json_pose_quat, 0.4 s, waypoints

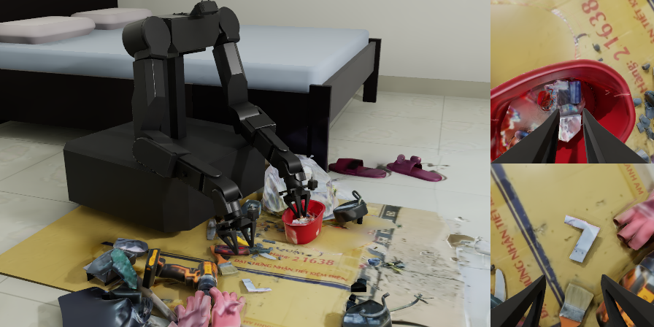R 476 -337 106, 45 -10 -89, -21 -98 0, 59. L 494 -12 90, 42 -22 -88, -32 -94 9, 24. Camera 1288 -1537 898, -52 78 -34, 83 56 0
{"right": {"position": [0.476, -0.337, 0.106], "rotation": [0.026, 0.967, -0.103, 0.233], "gripper": 0.059}, "left": {"position": [0.494, -0.012, 0.090], "rotation": [0.082, 0.958, -0.148, 0.230], "gripper": 0.024}}

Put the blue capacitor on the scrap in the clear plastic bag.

{"right": {"position": [0.477, -0.337, 0.107], "rotation": [0.028, 0.966, -0.107, 0.236], "gripper": 0.060}, "left": {"position": [0.496, -0.015, 0.076], "rotation": [0.075, 0.958, -0.158, 0.228], "gripper": 0.025}}
